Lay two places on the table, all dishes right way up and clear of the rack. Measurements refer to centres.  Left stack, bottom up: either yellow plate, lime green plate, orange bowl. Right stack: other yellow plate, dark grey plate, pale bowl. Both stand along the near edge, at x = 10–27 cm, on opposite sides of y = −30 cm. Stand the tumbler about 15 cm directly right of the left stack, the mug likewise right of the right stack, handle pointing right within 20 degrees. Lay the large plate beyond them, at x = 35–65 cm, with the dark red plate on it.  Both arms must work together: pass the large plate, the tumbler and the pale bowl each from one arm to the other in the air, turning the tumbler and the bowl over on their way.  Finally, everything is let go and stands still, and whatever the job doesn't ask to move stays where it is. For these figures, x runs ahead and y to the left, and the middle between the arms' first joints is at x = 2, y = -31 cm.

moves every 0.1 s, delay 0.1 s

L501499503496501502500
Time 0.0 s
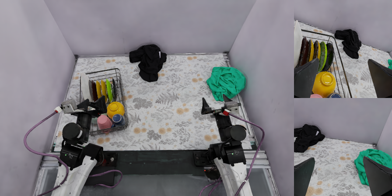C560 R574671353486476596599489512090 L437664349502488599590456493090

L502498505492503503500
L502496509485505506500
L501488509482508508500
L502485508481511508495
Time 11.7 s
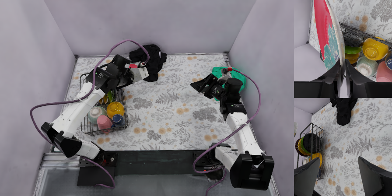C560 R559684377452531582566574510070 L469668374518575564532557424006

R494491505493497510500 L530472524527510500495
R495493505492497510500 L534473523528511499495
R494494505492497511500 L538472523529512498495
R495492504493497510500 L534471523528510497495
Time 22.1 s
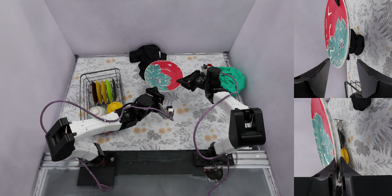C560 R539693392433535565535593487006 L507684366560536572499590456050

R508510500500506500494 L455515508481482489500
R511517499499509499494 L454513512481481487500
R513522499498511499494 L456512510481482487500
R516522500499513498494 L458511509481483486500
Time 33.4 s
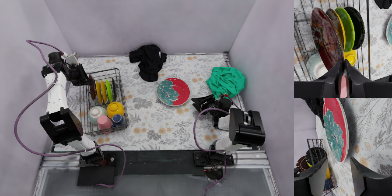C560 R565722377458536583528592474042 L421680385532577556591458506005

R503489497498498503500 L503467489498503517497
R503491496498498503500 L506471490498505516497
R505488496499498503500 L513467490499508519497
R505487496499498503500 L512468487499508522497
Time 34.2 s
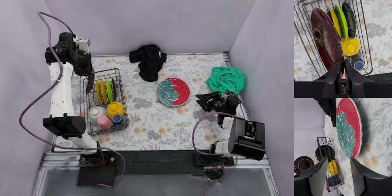C560 R569711377455531584524595479042 L433661380510585552599493493005

R503491495498498503500 L515491498503505521497
R502492495498498503500 L515494502505504518497
R503492495498498503500 L517494506507503517497
R504490496498498502500 L521494508508504517497
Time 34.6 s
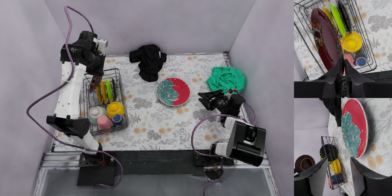C560 R571708376454529584522595479042 L443660378501586552598510482005

R505487497 L531497508508506515497
R504487497499498502500 L531500511509506514497
R504489496 L532501513510505514497
R502494496 L520500514510502512497
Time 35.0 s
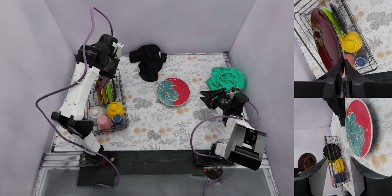C560 R573703376453527584521596480042 L456661376498584554593522469005

R502493496 L522504515509502511497
R502491496499499501500 L524507515509503511497
R504489496 L530509515509504513497
R504491496 L525507514509503511497
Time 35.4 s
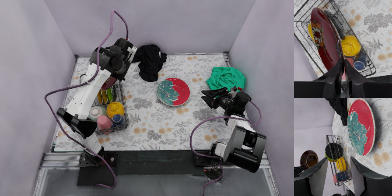C560 R574701376453527584520596481042 L467664377496583556587530462005

R503491496499499501500 L526507515509503510497
R503491496 L524507516510503510497
R504489496499499502500 L528508516511504512497
R503490497 L523506515510503510497
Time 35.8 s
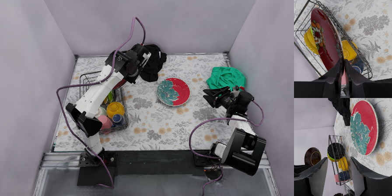C560 R575697375453526584519596481042 L477669378495581558581537455005

R503491496 L526508515510504511497
R502491496 L525507516511504511497
R504488496499499501500 L528508517513506513497
R503490496 L522503516512505511497
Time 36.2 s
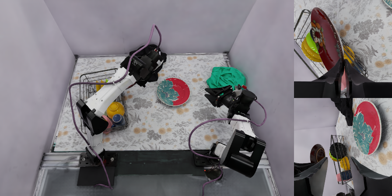C560 R576694375452524585518597482042 L488675378494580560575544450005

R503491495 L525503515513506511497
R502491495499498501500 L524503516514506511497
R503489495 L528506518515507513497
R502491496 L521502517514505511497
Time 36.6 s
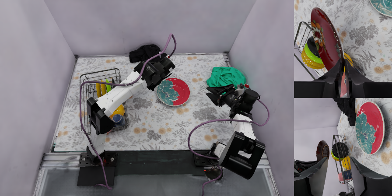C560 R578691375452523585518597483042 L499680379494577564566551445005

R502491495499499501500 L524505516513505511497
R502491495 L524504516514505511497
R503489495499499502500 L529505517516507512497
R502490496 L521498518515505509497
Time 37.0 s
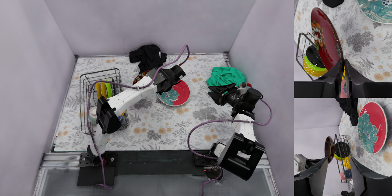C560 R579688374452522585517597484042 L508688379493574567557558441005

R502490495 L525498517516505508497
R502490494 L525498517517505508497
R503487494499500502500 L530501518519506509497
R502490495 L522498518517504508497
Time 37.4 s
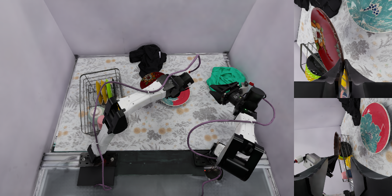C560 R580684374452521585516597485042 L518695380495570571548564440005

R501491495 L523500516517505508497
R502490495 L523501516517505508497
R504487495 L527504516518506509497
R502490495 L518502515516503508497
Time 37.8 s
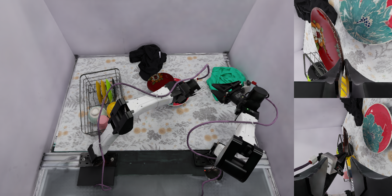C560 R581681373452520585516598485042 L527701381498565576540570440005

R502491494499499502500 L519507513515504509497
R501491494 L520507513516504508497
R503489494 L521506514517504508497
R504484494500499502500 L522514513516503508497
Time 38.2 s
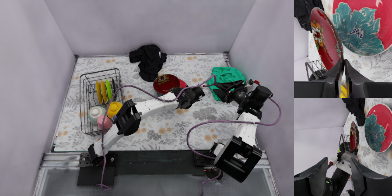C560 R582678373452520586515598486042 L535709382501562579531575441005

R504483493 L522519511514503508497
R503487494499500501500 L517511511514502507497
R503486494499500502500 L515508512513501504497
R502486493 L514500513513500502497
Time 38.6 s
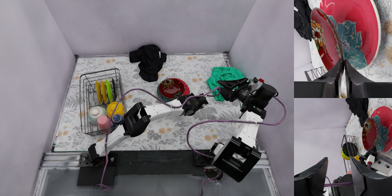C560 R584673372453518586514598487042 L542723381502561579521577440005

R503488493 L512493514513499500497
R503487494499500502500 L508494513511498500497
R502488494 L504494512509498499497
R502489494 L502492511508497499497
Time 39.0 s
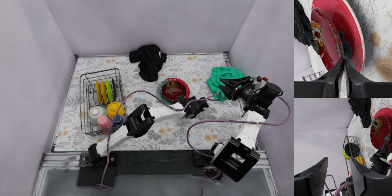C560 R586669371454517587514598488042 L545729382504560580519578441005

R501491494 L501489511508497499497
R501493494499500501500 L501491510508497499497
R500495494 L500492510507497499497
R500494495 L501492510507497498497
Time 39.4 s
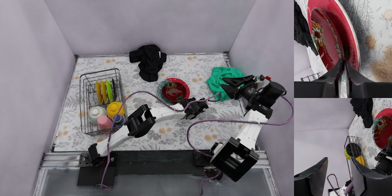C560 R587666370454516587513598488042 L545732382504560580519578440005

R500493495 L500492510506497498497
R501493495499500501500 L501494509506497498497
R501494495 L501496508505498498497
R500496495 L500496508505498498497
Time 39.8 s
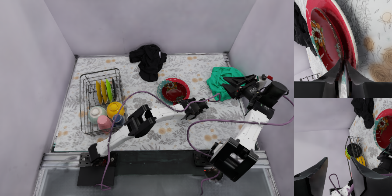C560 R588664370455516588513599489042 L545732382504560580519578441005

R499497496 L500495508505498499497
R498498496 L499495508505498499497
R498499496 L498496507505497500497
R498500497 L498496507505497500497
